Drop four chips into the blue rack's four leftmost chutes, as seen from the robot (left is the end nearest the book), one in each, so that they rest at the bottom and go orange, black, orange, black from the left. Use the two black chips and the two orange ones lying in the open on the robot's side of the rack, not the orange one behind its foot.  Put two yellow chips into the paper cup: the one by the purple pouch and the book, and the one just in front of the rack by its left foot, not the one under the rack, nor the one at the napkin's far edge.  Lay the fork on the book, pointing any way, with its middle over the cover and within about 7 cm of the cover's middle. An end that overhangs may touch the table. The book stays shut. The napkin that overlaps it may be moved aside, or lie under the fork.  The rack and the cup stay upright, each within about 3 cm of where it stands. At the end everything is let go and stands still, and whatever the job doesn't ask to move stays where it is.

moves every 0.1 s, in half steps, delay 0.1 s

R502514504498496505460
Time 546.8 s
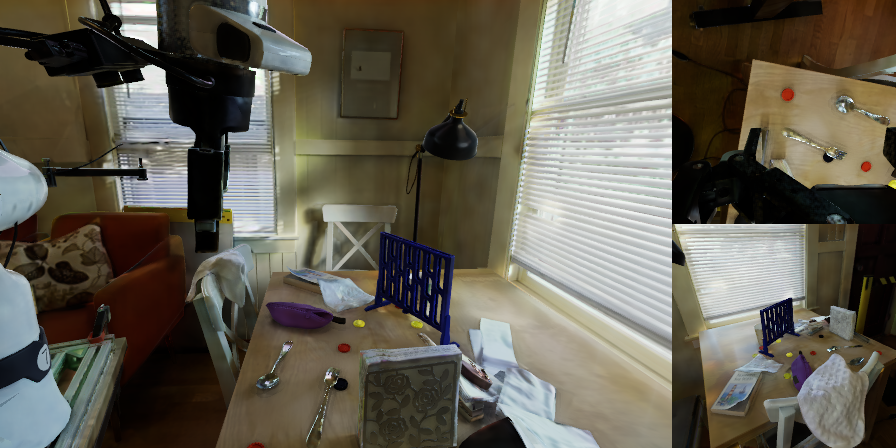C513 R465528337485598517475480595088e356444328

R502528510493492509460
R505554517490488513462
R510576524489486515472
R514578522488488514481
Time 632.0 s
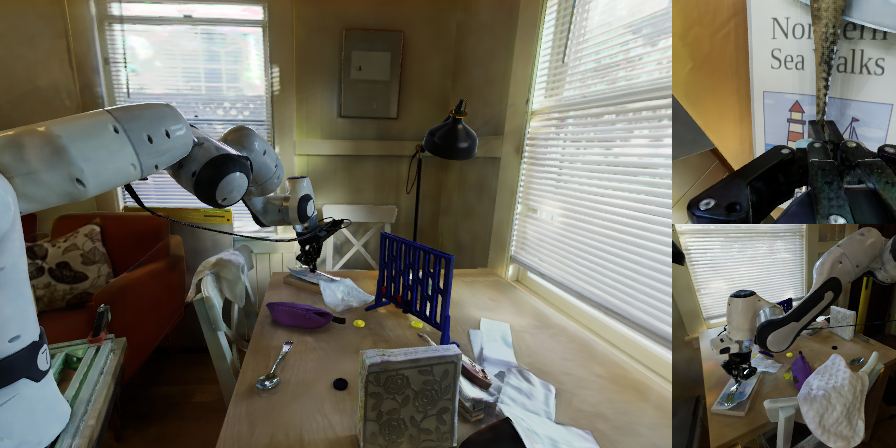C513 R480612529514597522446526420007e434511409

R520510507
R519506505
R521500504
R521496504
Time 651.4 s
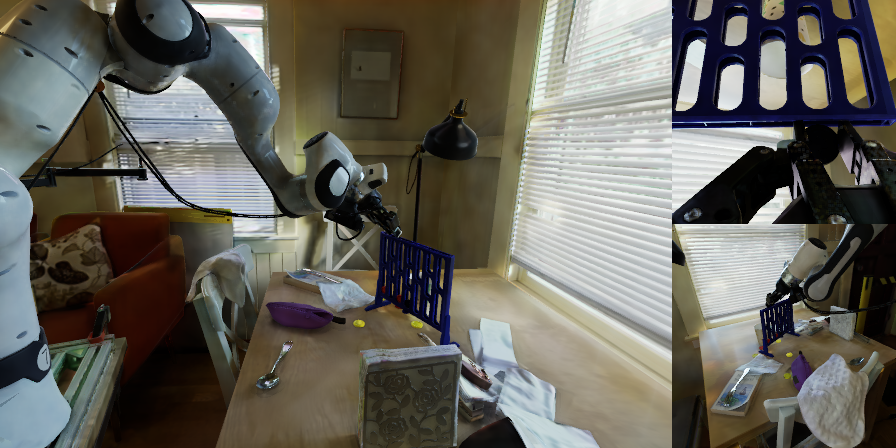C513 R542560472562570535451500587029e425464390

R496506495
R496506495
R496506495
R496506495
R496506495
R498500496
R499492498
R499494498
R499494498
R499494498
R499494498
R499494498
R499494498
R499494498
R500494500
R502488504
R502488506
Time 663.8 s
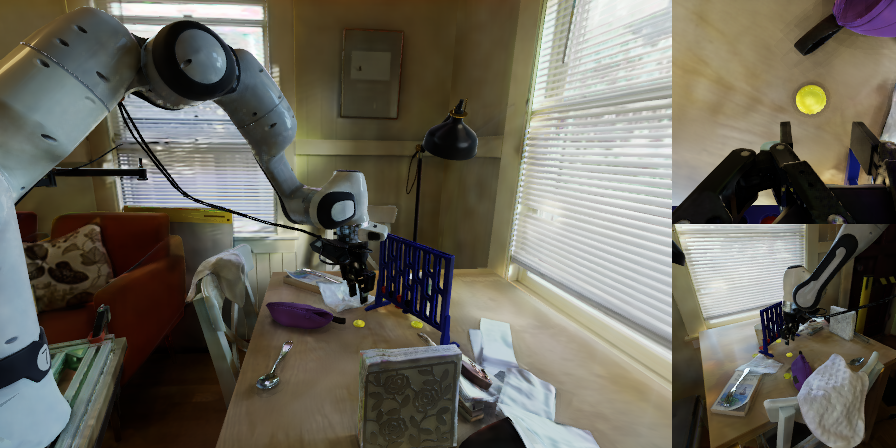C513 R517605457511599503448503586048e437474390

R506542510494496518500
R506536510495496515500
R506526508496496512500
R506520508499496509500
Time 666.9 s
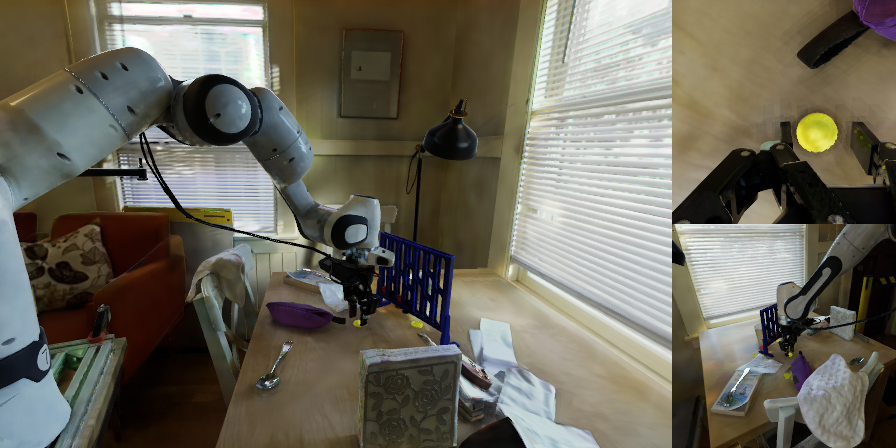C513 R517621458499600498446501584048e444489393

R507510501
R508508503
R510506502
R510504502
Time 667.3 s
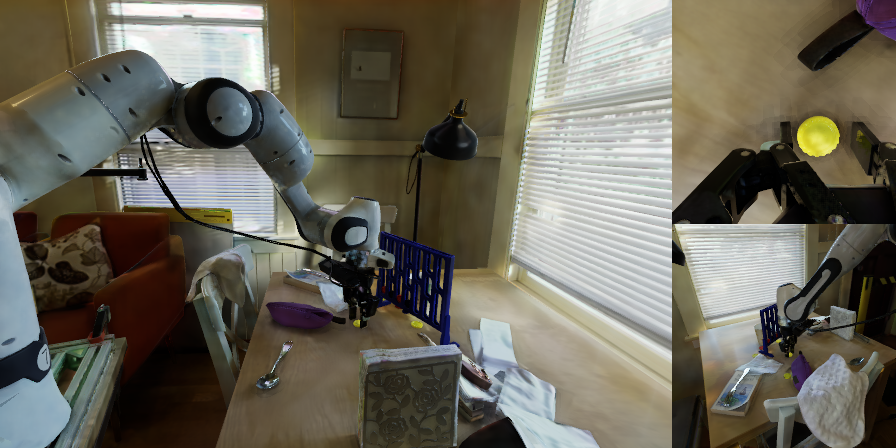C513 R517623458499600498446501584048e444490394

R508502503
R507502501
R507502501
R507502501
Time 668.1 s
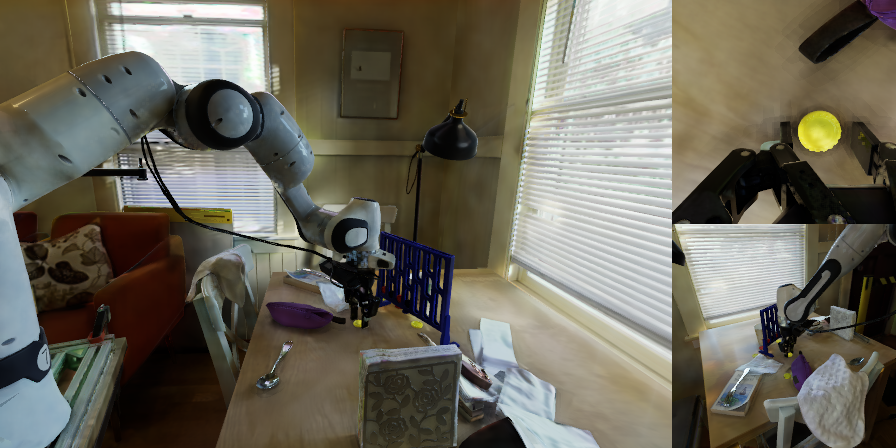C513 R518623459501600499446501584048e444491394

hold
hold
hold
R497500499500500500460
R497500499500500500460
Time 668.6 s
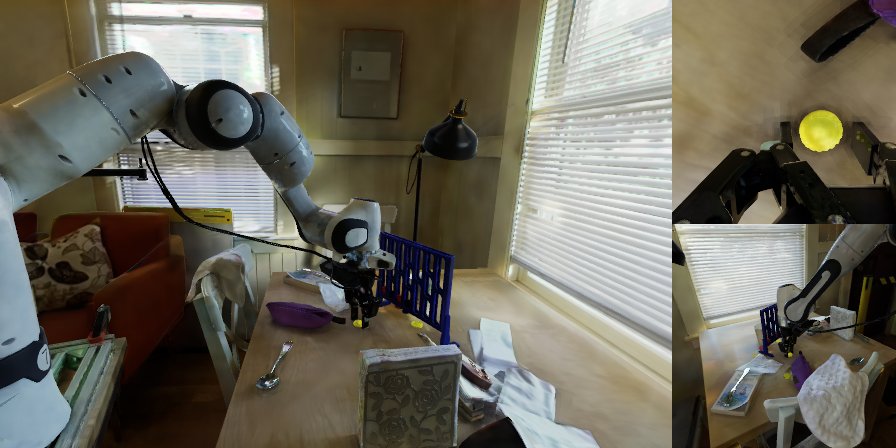C513 R518623459501600499447501584047e444491394

R497500499500500500460
R497500499500500500464
R497500499500500500471
R497500499500500500471
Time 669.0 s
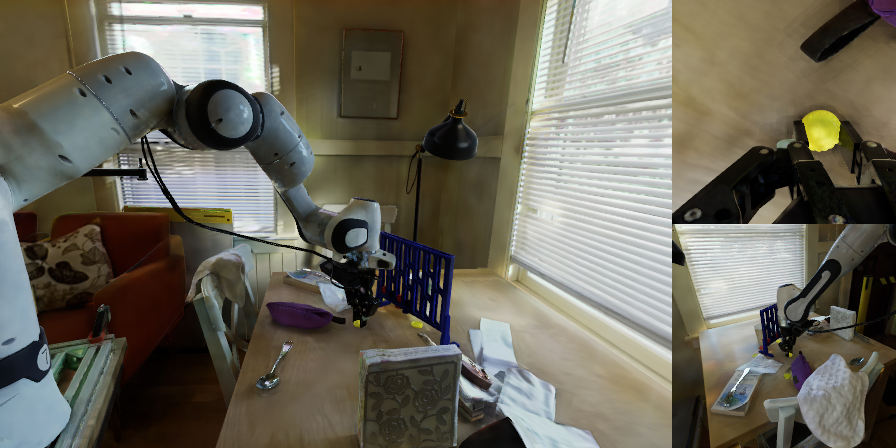C513 R518623459501600499447501585029e444491394

R497500499500500500471
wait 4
R497482499
R497466499499498498490
R502428499504498494490
R505394502506496489490
R513360501506496489490
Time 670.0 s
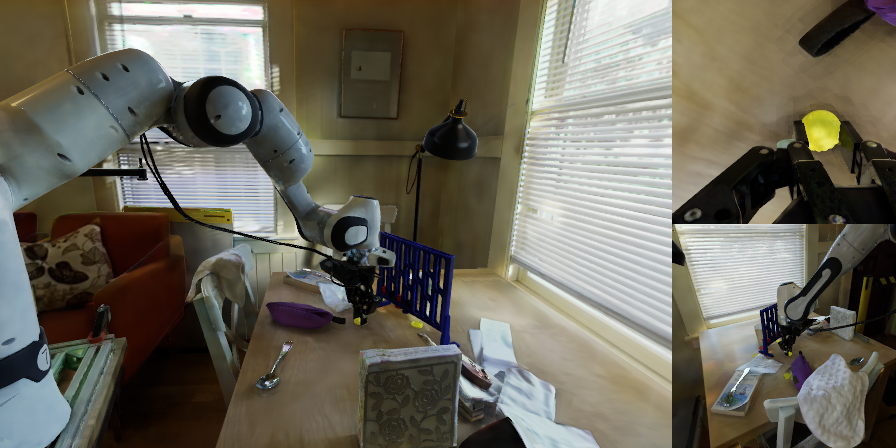C513 R519620460503600501446501584029e443488393

R518340501505496487490
R524332501505496487490
R523334499505496487490
R523340499505496487490
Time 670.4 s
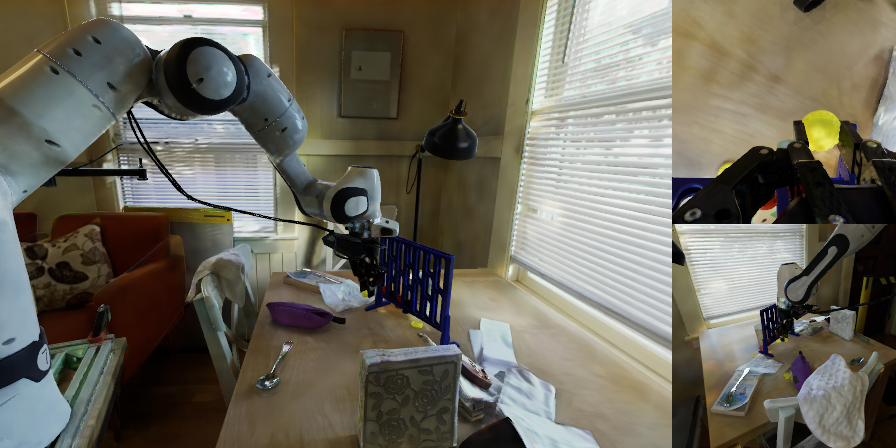C513 R524599462510599507445500584029e439477389

R523344497504496488490
R527348497504494488490
R530348498504494488490
R550360505505494485490
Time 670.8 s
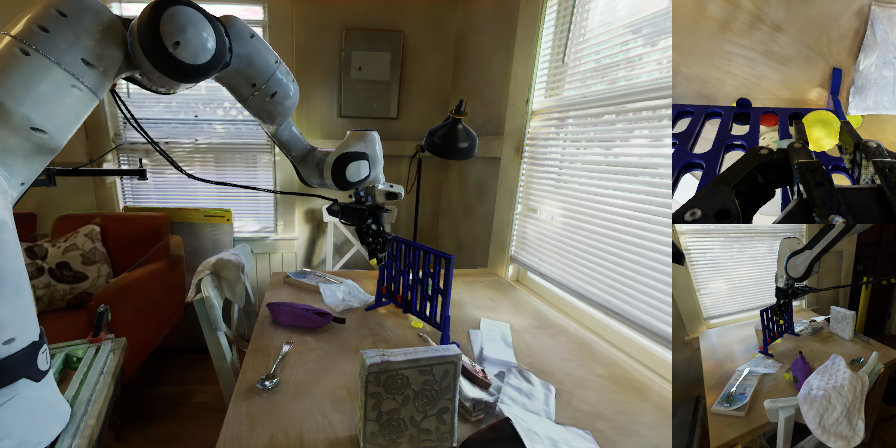C513 R530576465518598513444499583029e435467385

R567370511505494485490
R584404519504496488490
R594436523504496488490
R601462529502496490490
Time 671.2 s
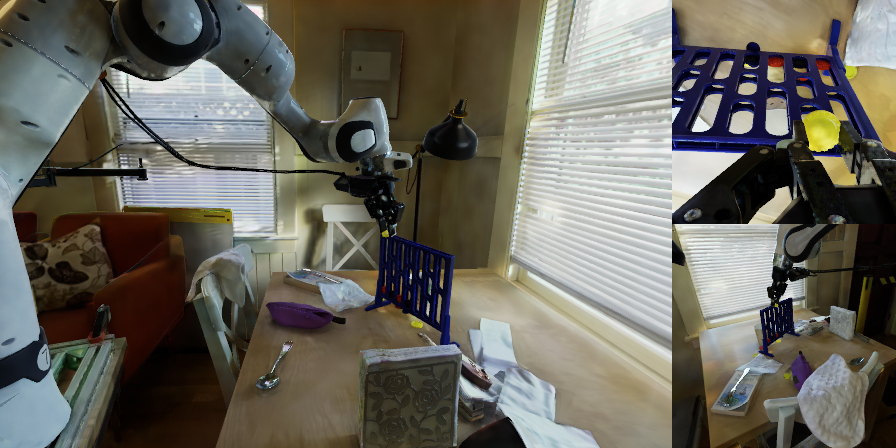C513 R538557467525595518443499582029e433464382

R578488526501496493490
R582506531502498495490
R588516535502498495490
R599516541503496492490
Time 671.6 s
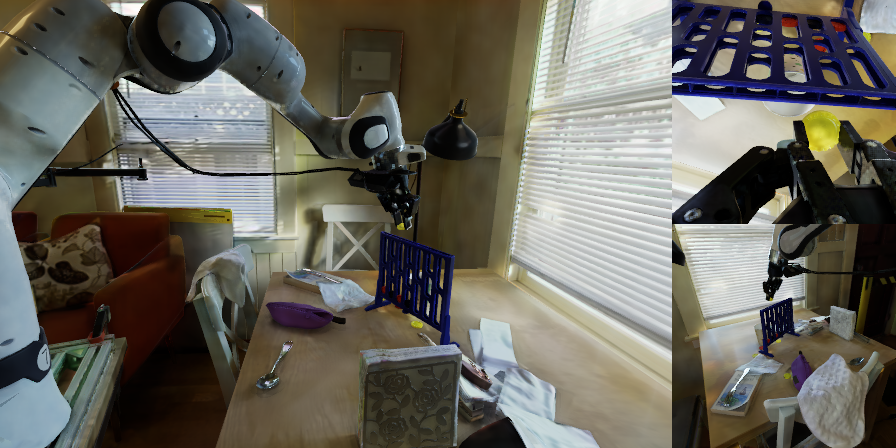C513 R548554470530593521442500581029e437469384

R582512535502496495490
R577530533
R571548531502498499490
R574560532504498498490
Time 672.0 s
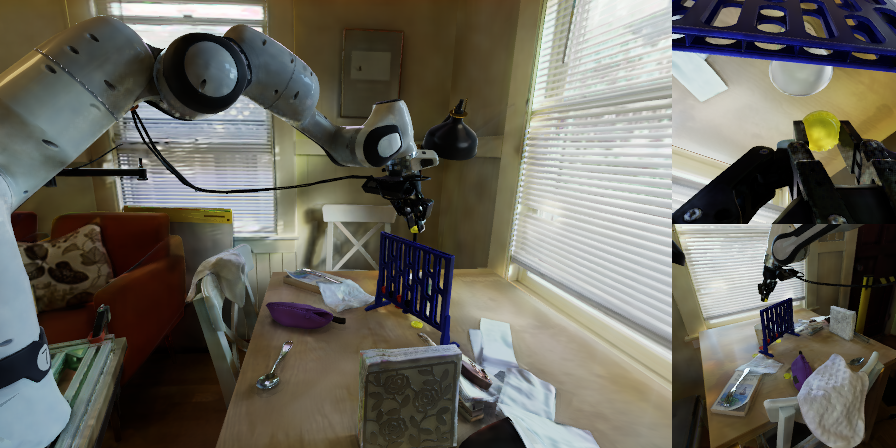C513 R558558473533592522441502581029e443480387

R566578529
R555588523
R546592518
R534566514
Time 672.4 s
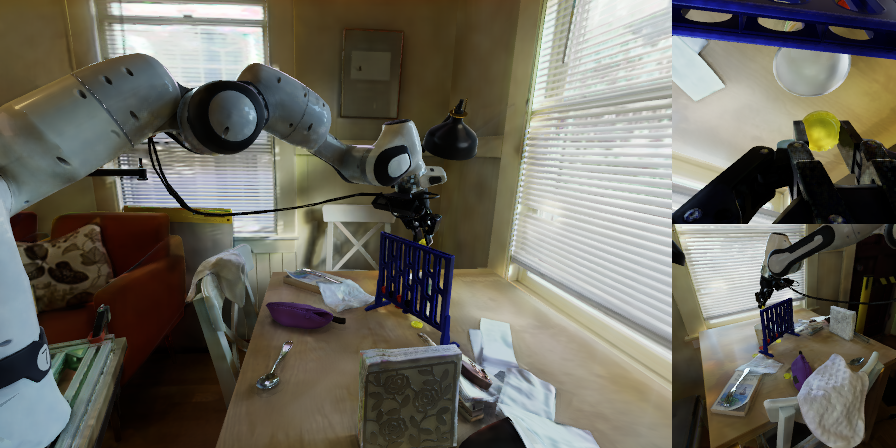C513 R565569476534591523441502580029e449494390

R528556510
R520546507
R517540504
R513536501
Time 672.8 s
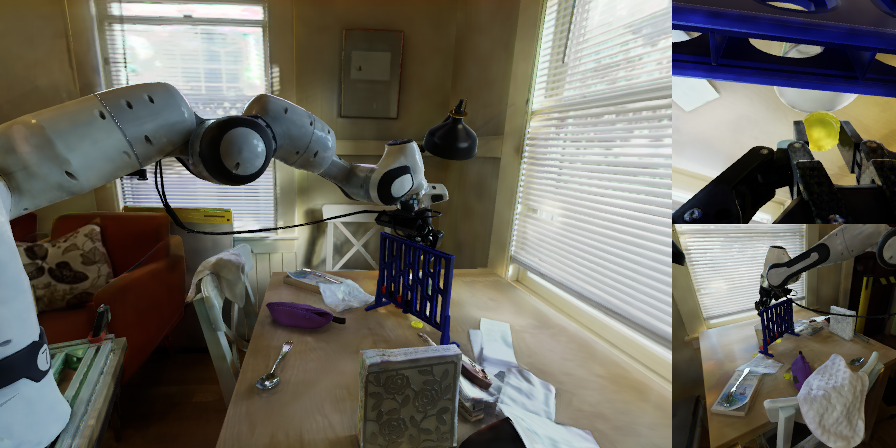C513 R568580478534591523440502580029e451505391

R513532501
R513522499
R513518499
R510516498
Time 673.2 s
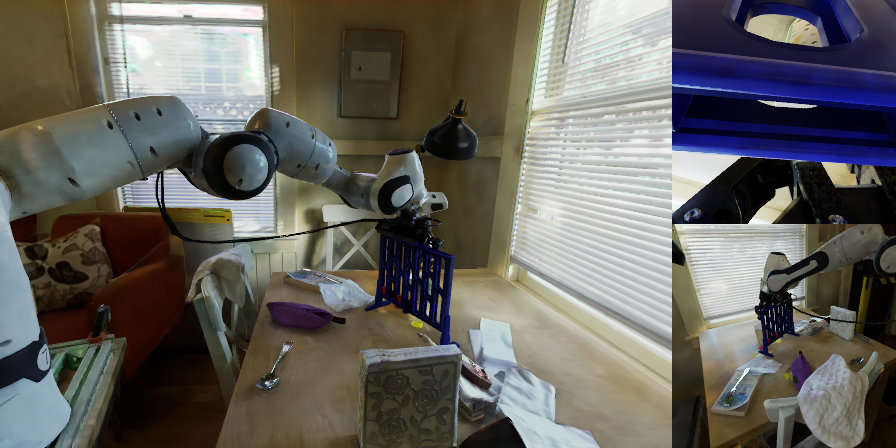C513 R568585478534591523440502580029e451511392

R509516496
R507516495
R507516495
R507512495
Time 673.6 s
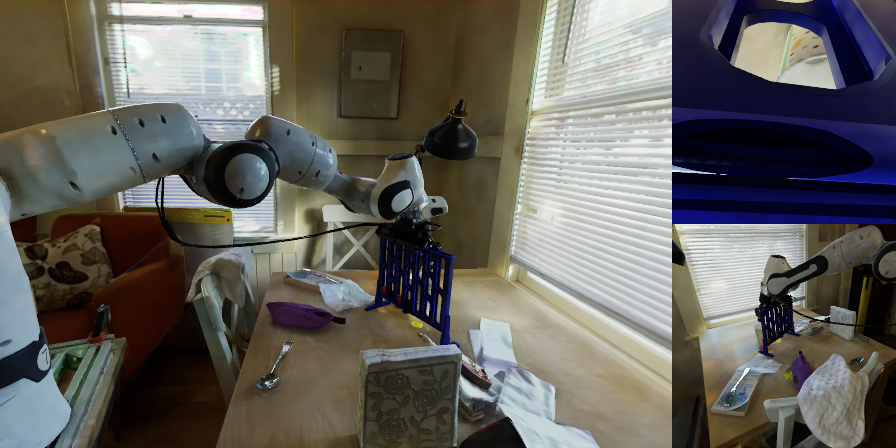C513 R569588479534591523440502580029e452514392

R508506494
R508502494
R508498494
R507498495
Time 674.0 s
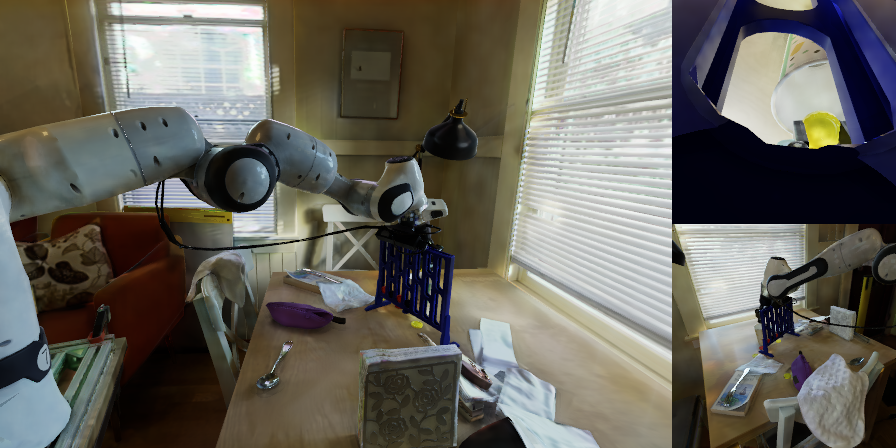C513 R569589479534591523440502580029e452516392

R507498495
R507498495
R507496495
R504496498
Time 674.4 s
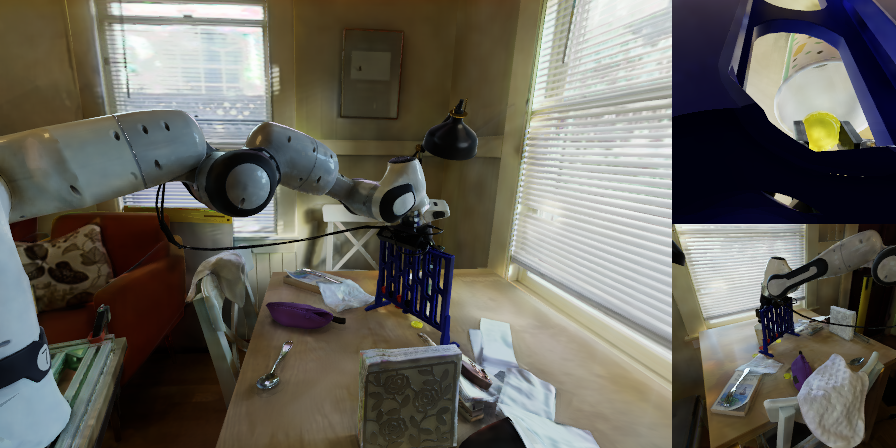C513 R569589478533591524440501580029e452517391

hold
R499498503
hold
hold
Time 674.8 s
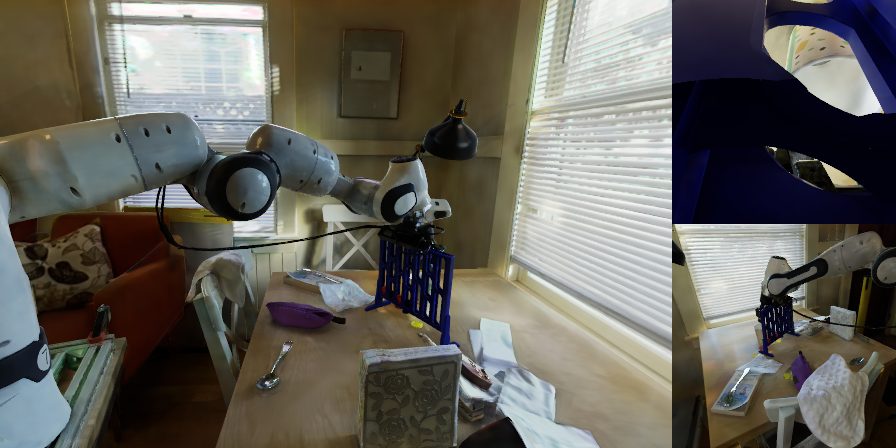C513 R570589478533591524440500580029e452518391

hold
hold
hold
R498500501497500499514
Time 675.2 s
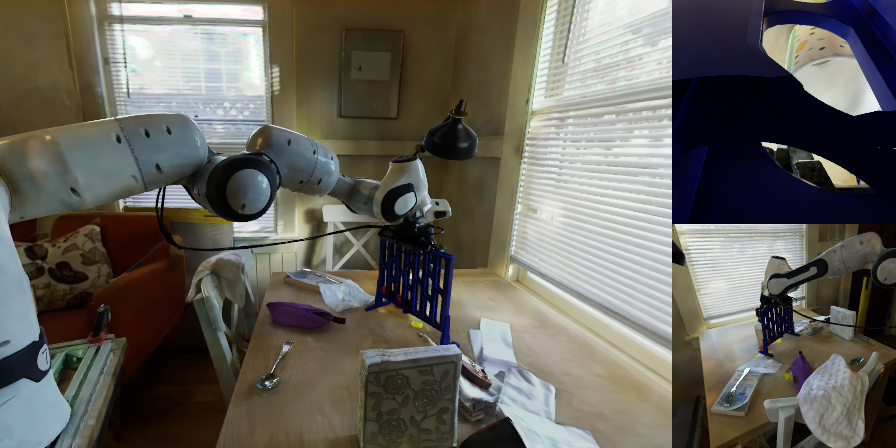C513 R570589478533591524440500580029e452519391

R498500501497500499508
R499500498499500498508
hold
R502500495e500496500
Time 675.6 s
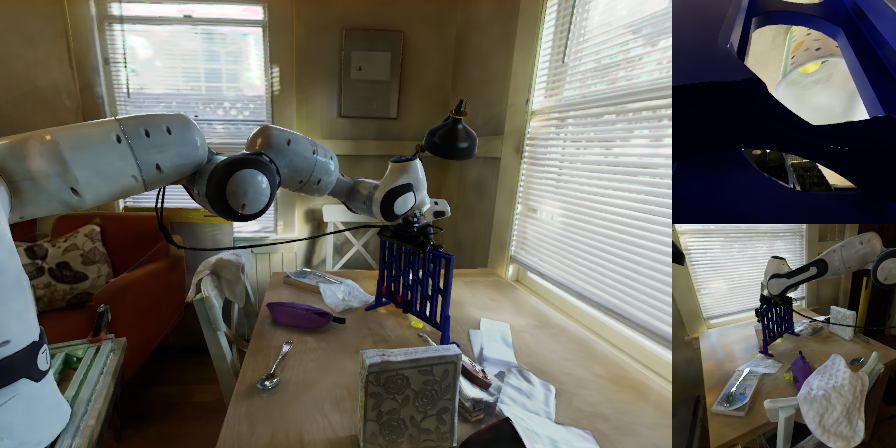C513 R569589478533591524440500580036e452519391

R502498495e500496500
R503498497e500496500
R499496498e500496500
R497494499
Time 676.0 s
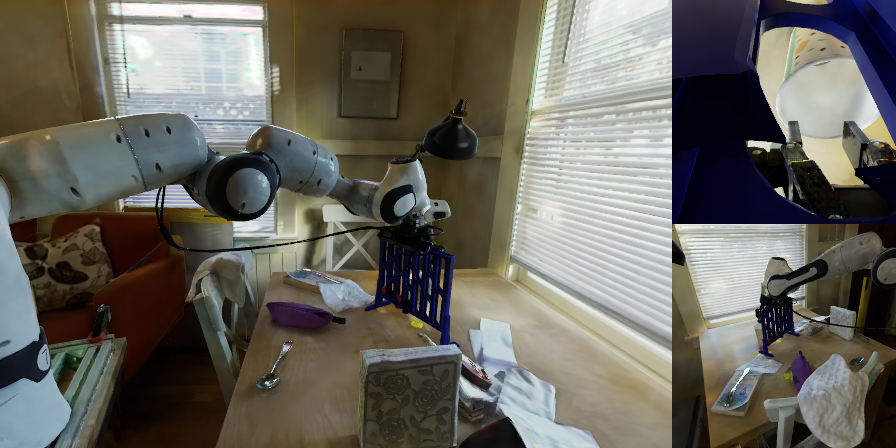C513 R570590478534591524440501580036e452518391

R497496499e500498500
Re500504500
R497484499e500496500
R500472500e500488500
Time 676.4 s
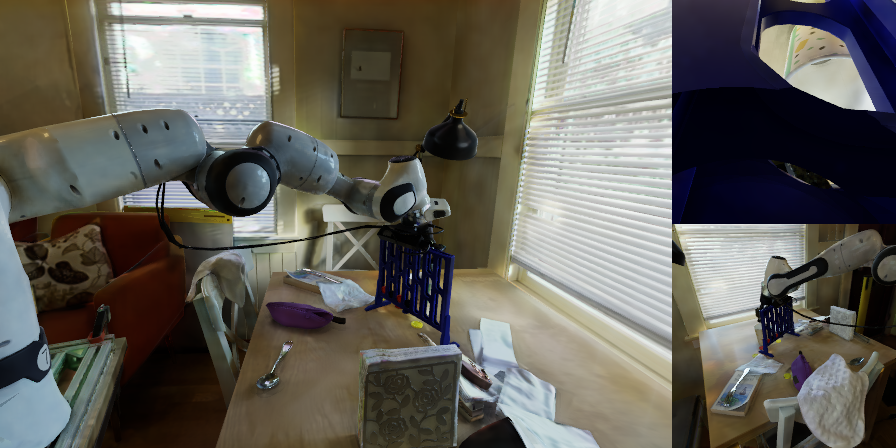C513 R570589478534591524440501580036e452516391

R500450500499500503500e500484500
R500432500497498503500
R488408498494494507511
R478386500493490509511
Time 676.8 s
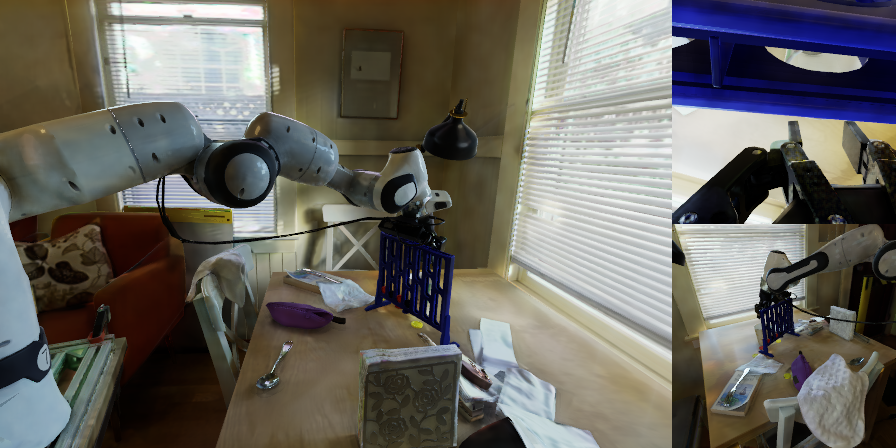C513 R570582478533591524440501580037e452512391

R459374500492486512509
R444368500491484515500
R422398500491484515500
R407430500491486515500
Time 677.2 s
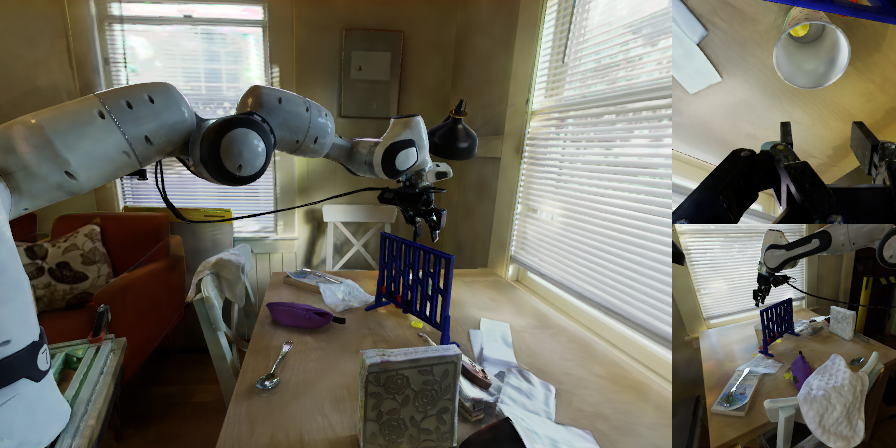C513 R566563478530593522436503577047e450502391

R395458498491486515500
R386482496491486515500
R382492493492488512500
R382498493494488511500
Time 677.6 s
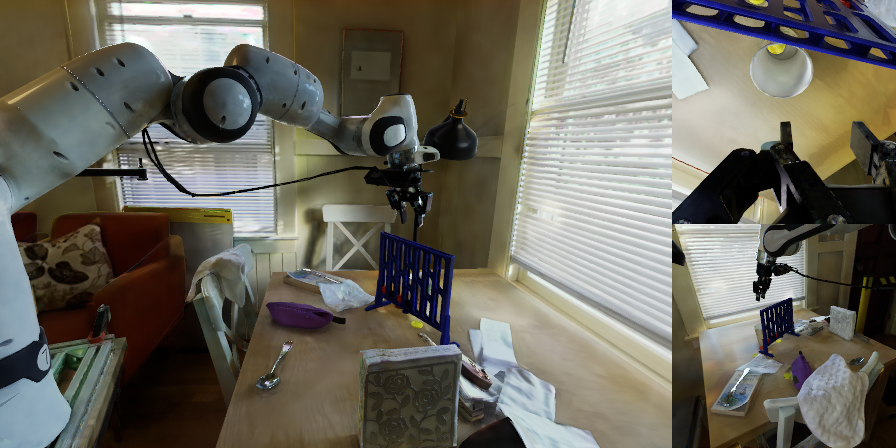C513 R553555479523595519432502573047e445486390

R385506494495488509500
R386512496494488507500
R390514496494486507500
R394524496493486505500
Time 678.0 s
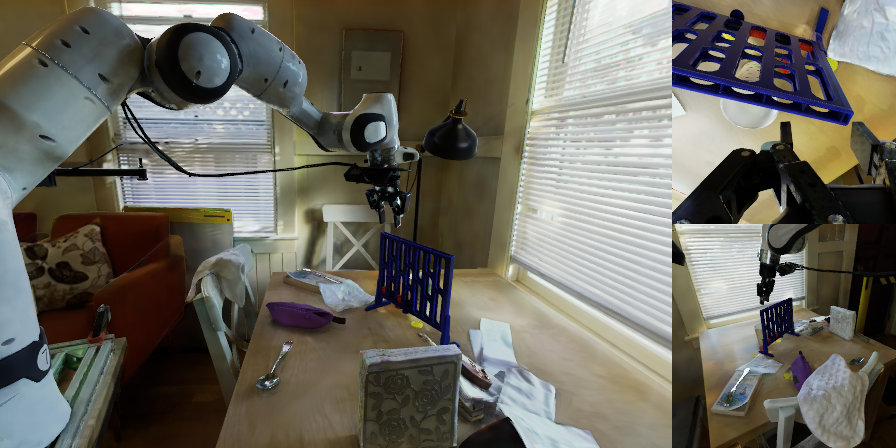C513 R537556478517597517428501570047e438473388

R402532498493486505500
R408538502495486504500
R417548504494488502500
R424554506494488502500
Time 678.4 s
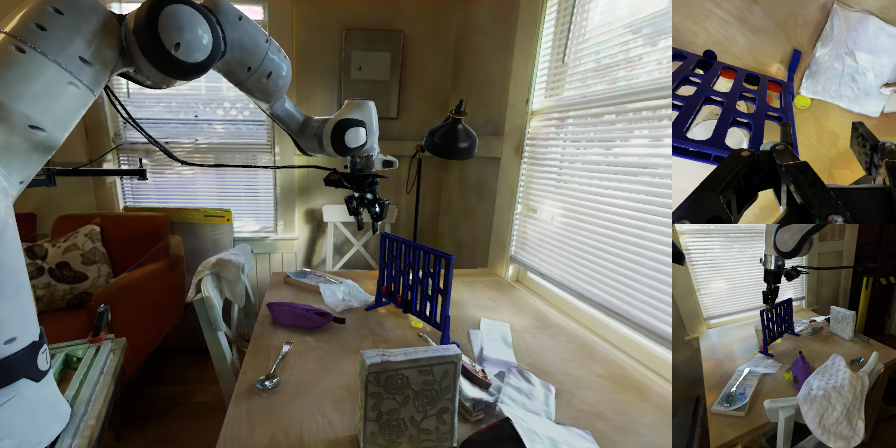C513 R524561477513598514425500566047e432466386

R430558508494488502500
R436560512494488502500
R439562515496488502500
R442562516496488502500
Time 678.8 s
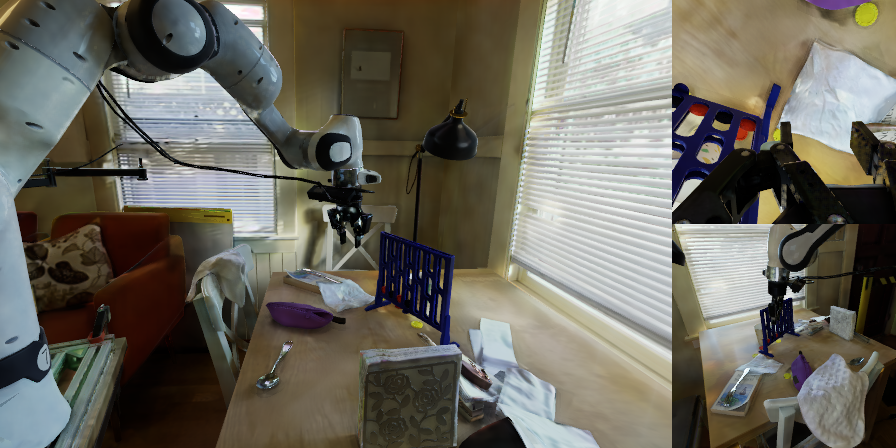C513 R510572476509599510421501561047e429464386

R442562518496488502500
R445562519496488502500
R446562520496488502500
R447566524496490502500
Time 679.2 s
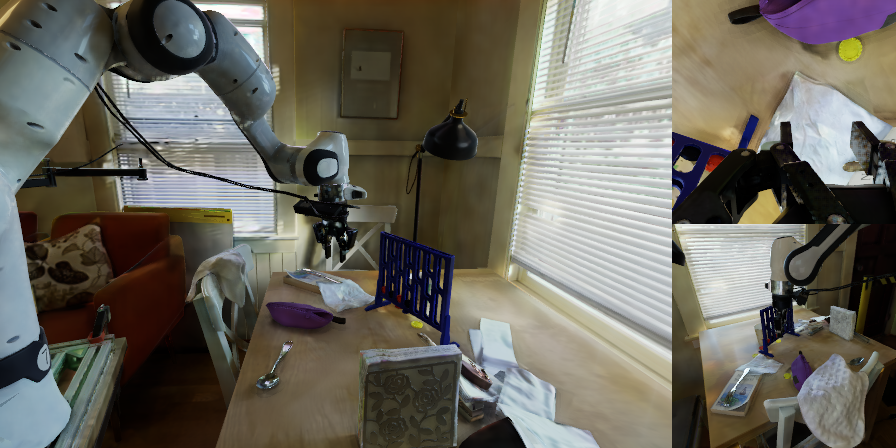C513 R499582475506600507418501557047e428464388

R448570526498490501500
R450574530498490501500
R472554531499494498500
R474558532497494499500
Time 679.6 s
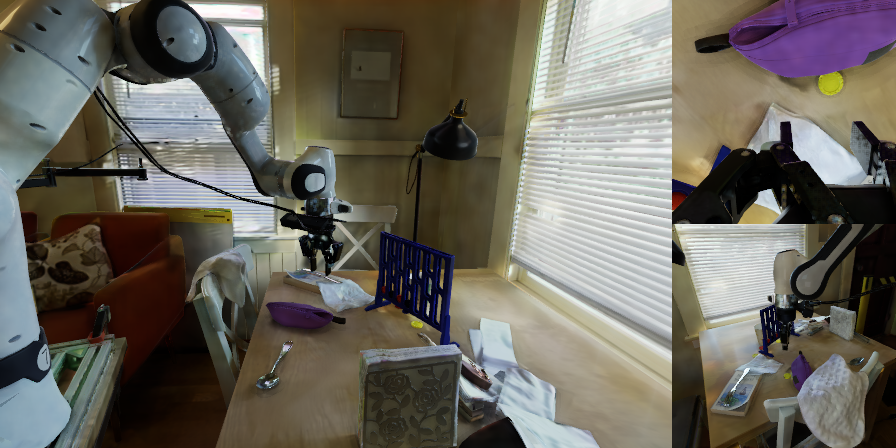C513 R490591474503600504415501553047e427464389

R477562533498494501500
R473572533498494501500
R482560536
R493560535500496500500
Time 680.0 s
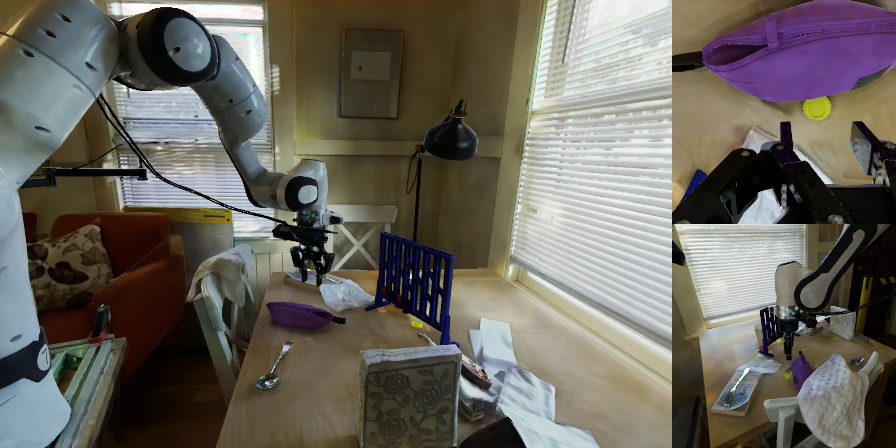C513 R483599473502600501413501550047e426467392

R505556537499496498500
R511554537
R515552541500496500500
R518546542
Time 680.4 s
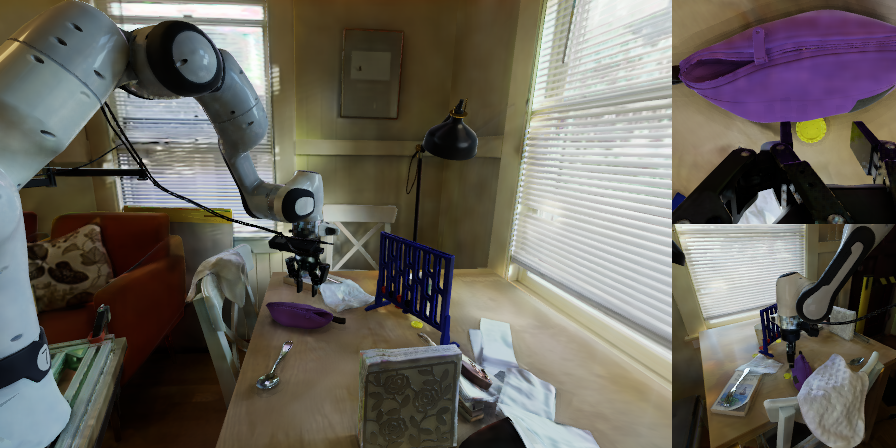C513 R480608472501600499412501547047e428470395

R521536545
R521530545
R521528545
R521528545
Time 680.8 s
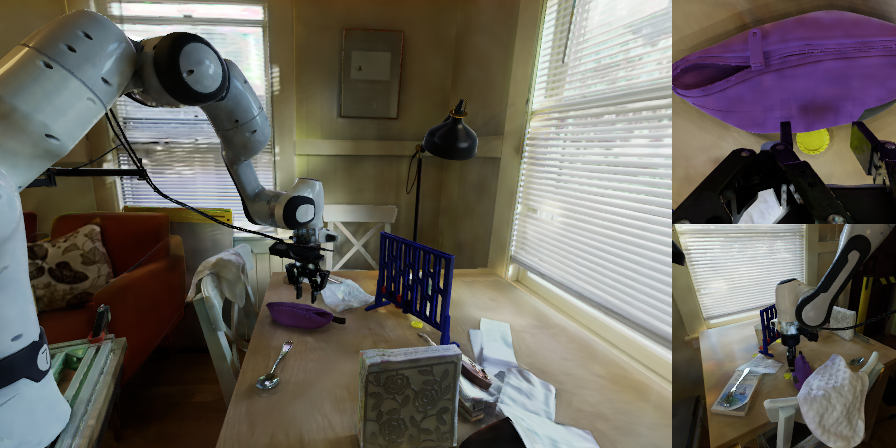C513 R480613472500600498412501547047e429473396

R520528544
R520530544
R520526544
R520520544
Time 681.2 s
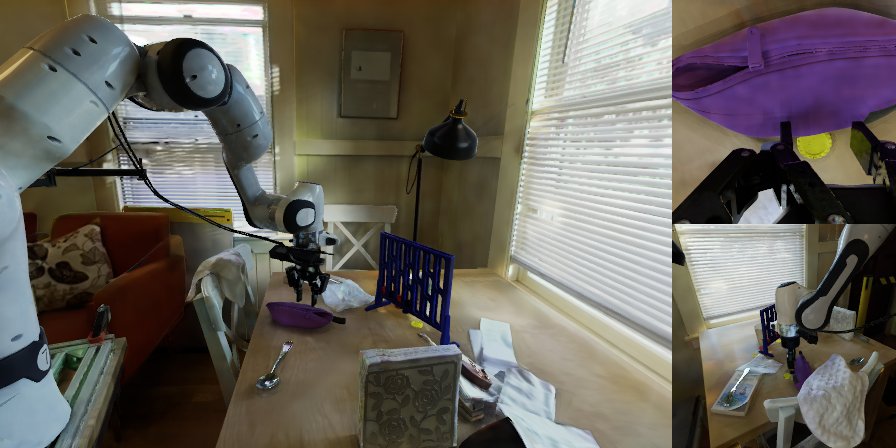C513 R480615472500600498412501547047e429475397

R520516544
R520514542
R520514542
R518512538
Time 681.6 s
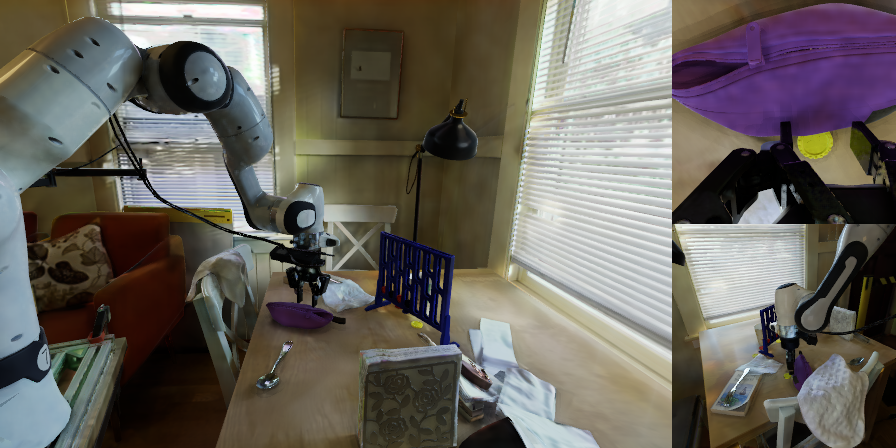C513 R480616473500600498411501546047e430476398

R516508534
R513502527
R512498519
R508492510
